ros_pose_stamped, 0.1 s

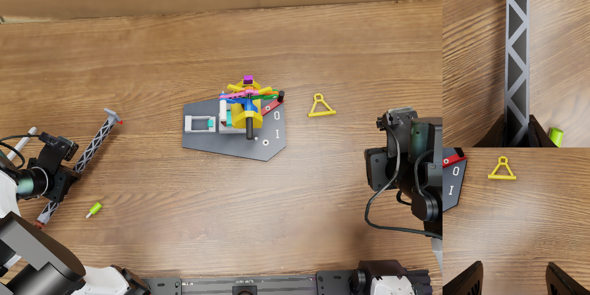R 237 -255 230, 55 -1 -84, 9 -99 7, 48. L 265 392 83, 35 -30 -89, -48 -87 10, 16. Camera 34 27 900, 33 2 -94, -4 -100 -4
right_pose: {position: {x: 0.2368, y: -0.2545, z: 0.2298}, orientation: {x: 0.957, y: 0.054, z: 0.284, w: 0.021}}
right_gripper: {position: 0.0478}
left_pose: {position: {x: 0.2646, y: 0.3921, z: 0.0830}, orientation: {x: 0.944, y: -0.231, z: 0.210, w: 0.107}}
left_gripper: {position: 0.0164}

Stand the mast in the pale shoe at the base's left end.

right_pose: {position: {x: 0.2324, y: -0.2459, z: 0.2306}, orientation: {x: 0.946, y: 0.088, z: 0.308, w: 0.038}}
right_gripper: {position: 0.0476}
left_pose: {position: {x: 0.2735, y: 0.3754, z: 0.1102}, orientation: {x: 0.953, y: -0.210, z: 0.199, w: 0.092}}
left_gripper: {position: 0.0000}
